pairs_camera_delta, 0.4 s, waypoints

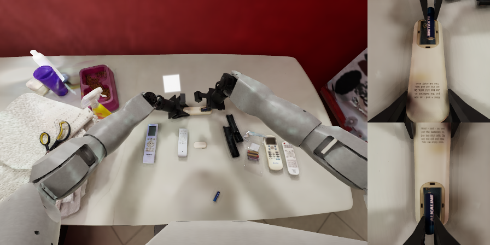R 123 -72 884, -28 39 88, -5 -92 39, 9. L 16 -58 913, 82 18 54, 5 92 -39, 44. Base. Head 0 65. Camera 810, 0 -43 -90

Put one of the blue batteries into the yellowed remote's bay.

R: position x=-1 y=+4 z=+6 grip=-9 | L: grip=-44 | base forward=+0 left=+0 turn_left=+0.0 | head pan=+0.0 tilt=+0.1
